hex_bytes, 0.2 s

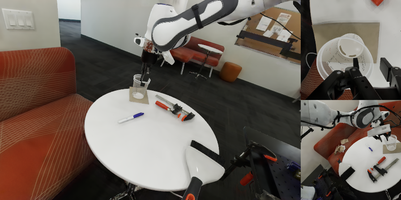R 41 313 682, -1 99 10, 12 10 -99, 40. Camera 424, 13 51 85, 97 -25 0

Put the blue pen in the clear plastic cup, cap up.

80987A7277D476A74F573
